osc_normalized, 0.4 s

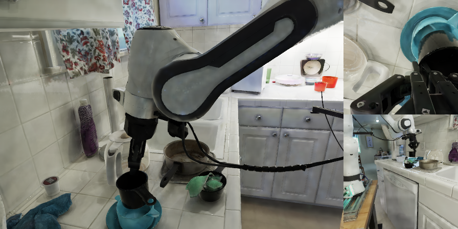R 562 273 137, 24 8 -97, -65 76 -10, 4. Camera 161 569 464, 62 -70 -35, -76 -65 -5

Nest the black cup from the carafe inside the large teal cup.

[0.000, 0.001, -0.232, 0.000, 0.000, 0.000, 1.00]
